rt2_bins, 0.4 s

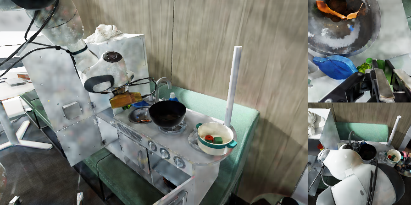R 648 -184 473, 52 0 -86, -26 95 -16, 18. Camera -162 -318 880, 90 -2 -43, -3 -100 0

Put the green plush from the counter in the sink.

0 130 95 130 99 169 107 253
